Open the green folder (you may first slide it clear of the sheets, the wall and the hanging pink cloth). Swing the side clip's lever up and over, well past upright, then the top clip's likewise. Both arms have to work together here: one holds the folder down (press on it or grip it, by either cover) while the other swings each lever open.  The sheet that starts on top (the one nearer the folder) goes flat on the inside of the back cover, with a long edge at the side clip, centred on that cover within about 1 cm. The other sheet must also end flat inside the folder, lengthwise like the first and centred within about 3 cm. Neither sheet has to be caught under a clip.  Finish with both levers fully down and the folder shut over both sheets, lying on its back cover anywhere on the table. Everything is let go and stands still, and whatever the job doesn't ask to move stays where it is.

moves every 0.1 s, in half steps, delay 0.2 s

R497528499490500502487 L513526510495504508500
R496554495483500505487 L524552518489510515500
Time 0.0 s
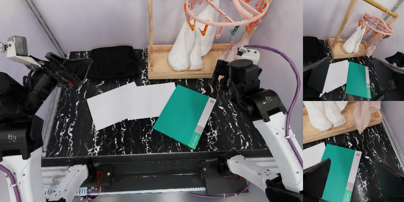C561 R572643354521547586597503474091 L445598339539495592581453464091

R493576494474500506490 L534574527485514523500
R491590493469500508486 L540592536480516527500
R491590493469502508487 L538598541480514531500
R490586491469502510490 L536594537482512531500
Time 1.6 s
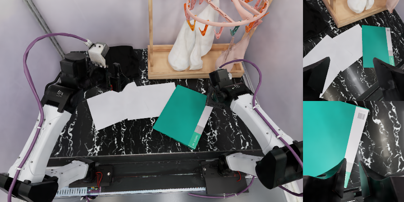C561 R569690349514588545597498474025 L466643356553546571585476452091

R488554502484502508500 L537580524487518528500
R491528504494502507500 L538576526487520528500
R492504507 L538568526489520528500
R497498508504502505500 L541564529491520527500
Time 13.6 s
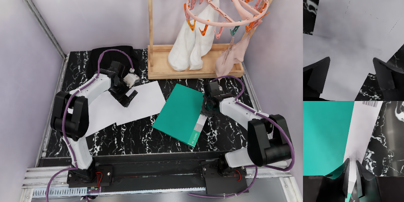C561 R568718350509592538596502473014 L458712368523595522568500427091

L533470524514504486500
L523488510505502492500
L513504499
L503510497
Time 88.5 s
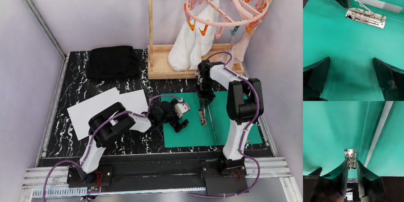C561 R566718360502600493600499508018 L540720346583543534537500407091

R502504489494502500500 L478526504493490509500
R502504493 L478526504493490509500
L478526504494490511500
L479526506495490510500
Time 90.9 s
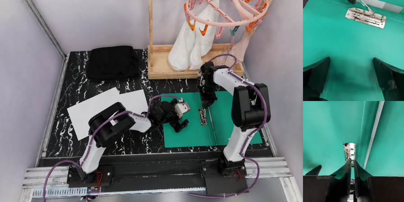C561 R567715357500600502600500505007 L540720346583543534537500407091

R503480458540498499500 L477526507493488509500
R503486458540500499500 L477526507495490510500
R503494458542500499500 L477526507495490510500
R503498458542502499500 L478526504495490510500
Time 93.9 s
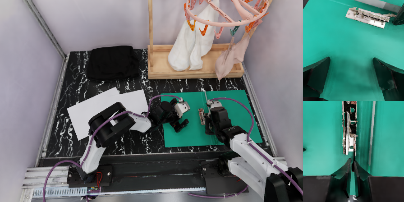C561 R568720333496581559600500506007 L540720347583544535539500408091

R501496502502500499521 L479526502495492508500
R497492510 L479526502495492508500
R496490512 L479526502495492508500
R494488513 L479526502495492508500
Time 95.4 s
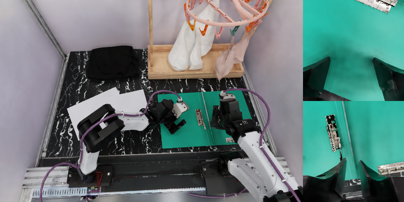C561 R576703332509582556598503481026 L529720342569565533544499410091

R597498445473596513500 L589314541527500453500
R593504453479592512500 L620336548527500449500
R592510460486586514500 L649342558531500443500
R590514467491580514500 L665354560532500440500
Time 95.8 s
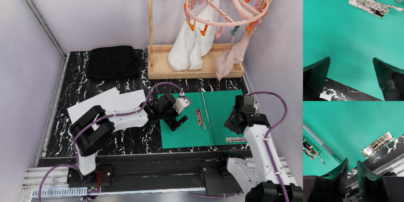C561 R592703324527590534577501436020 L530710343567567533545499411091

R591514475494578513500 L666360558532500440500
R590514484499574513500 L668350561534500438500
R591512492502574512500 L671332564536500432500
R595512497504574509500 L674322565537500430500
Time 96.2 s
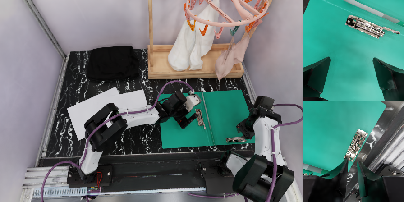C561 R607707317530595511543496410020 L543712347569564534545499411091

R566504504507552506500 L672320562534500429500
R539496511507530502500 L671320558535500430500
R513490512508514499500 L660330552532500434500
R504488511508508499500 L649338547531502436500
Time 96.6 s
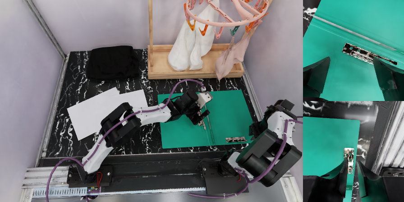C561 R619711314527596498511495401020 L560712353573557537545500411091

R504488511506506500500 L626364537527502442500
R504488509506506500500 L606388530525502447500
R504488509506504500500 L585416520520500453500
R501492504 L578430519519500456500
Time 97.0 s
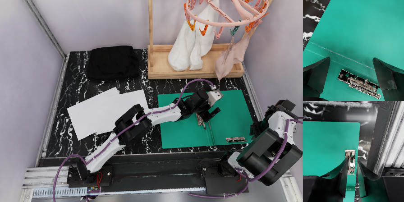C561 R620710315527596499508497400020 L573715357577551539544501410091

L578416519518502459500
L569432516514502469500
L558450512509502479500
R499500496 L548470507506502487500
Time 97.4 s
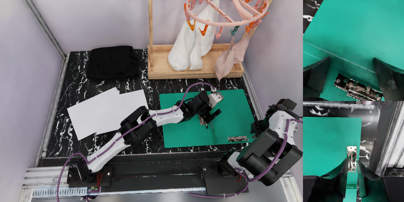C561 R621709316528596501507499400020 L577720359578549540545500411091

R499500496 L537480501505502490500
R499502496 L526488496503504492500
L520498492503504492500
L518508491502504495500
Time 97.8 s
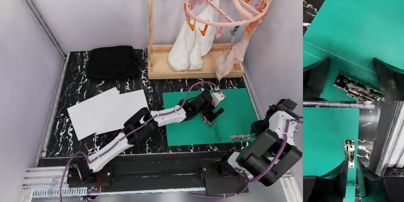C561 R620709316527596501507499400020 L581720361578548540546500411091

L518516491
L515526490501504497500
L513526490
L513522489
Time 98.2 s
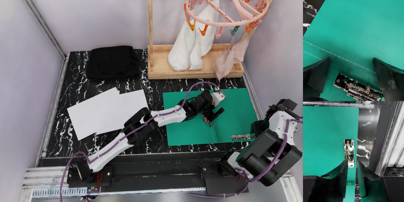C561 R620709316527596501507499400020 L581720361578547540546500411091

L511522489
L510522487
L510522487
L510522487
L510522487
L510522487
L510522487
L510522487
L510522487
L510522487
L510524487
L504508494
L497494499
L499480498
L499468498
L499456498
L497444499
L497446499
L500446500
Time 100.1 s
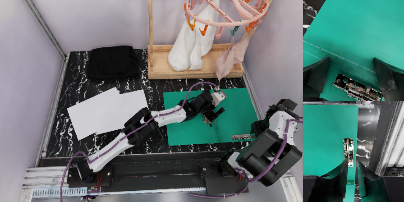C561 R620709316527596501507499400020 L582720361579547540546500411091

L522442500505504490500
L543438500509504484500
L562434499510506477500
L578432497516508468500
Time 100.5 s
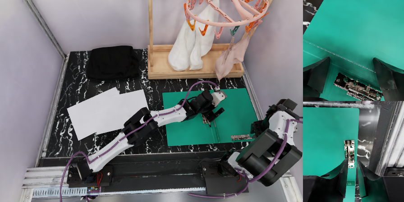C561 R620709316527596501507499400020 L580720360577550539546500411091

L573432495516508468500
L558432490513508473500
L548442490511506479500
L542454492509506484500
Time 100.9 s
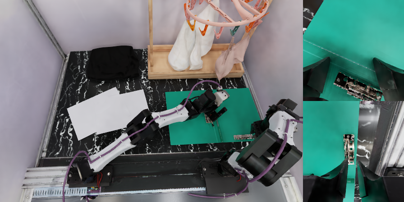C561 R620709316527596501507499400020 L585720361578548539545500411091

L542462492508506486500
L539472491506506489500
L532482490505506490500
L525490488505506492500
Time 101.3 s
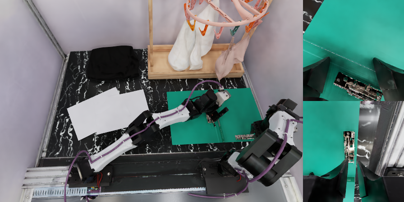C561 R620709316527596501507499400020 L587720361579548539545500411091

L521498488503506492500
L520504486504506494500
L518510486504506494500
L518514485502506495500
L516520485503506497500
L515526483503506497500
L515526483501506497500
L515526483501506497500
L515526483501506497500
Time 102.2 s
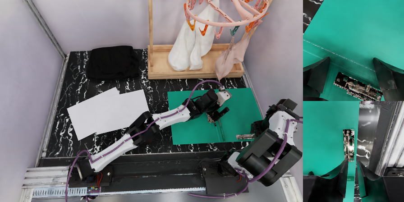C561 R620709316527596501507499400020 L587720361579548539544500410091

L515524483501506497500
L513522484501506497500
L513524484501506497500
L513524484
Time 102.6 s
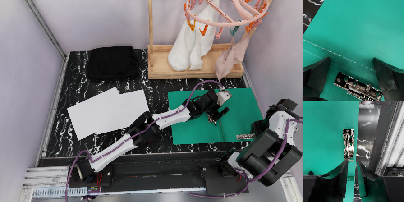C561 R620709316527596501507499400020 L588720361579547539544500410091

L513524484
L513526484
L513526484
L513526484
L513524484
L513524484
L513524484
L500522489
L486520497
L474522495
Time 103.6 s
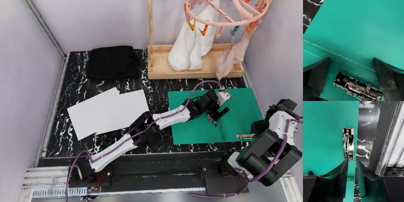C561 R620709316527596501507499400020 L588720362579547539544500410091

L464518495
L455522490498504505500
L449522490498504507500
L446524493497504508500
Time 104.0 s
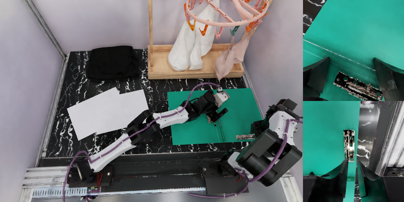C561 R620709316527596501507499400020 L586720361581543540544500410091

L445522496497504508500
L445524498497504508500
L446524500497502508500
L458524501497502508500
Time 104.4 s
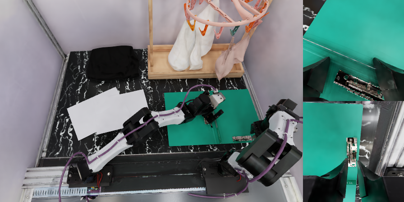C561 R620709316527596501507499400020 L581720359582543539543500410091

L467522504497502508500
L478516504497502508500
L481510505497502508500
L481504507497500508500
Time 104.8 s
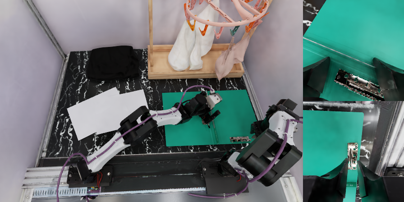C561 R620709316527596501507499400020 L578720358582542538542500409091

L483498507497500508500
L483498507497500508500
L483498507497500508500
L485488506497500508500
L485478506497502508500
L485466506496502506500
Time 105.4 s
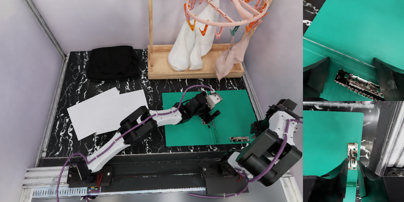C561 R620709316527596501507499400020 L578720358582543538542500409091

L485456506
L488438507
L491420510
L495402510
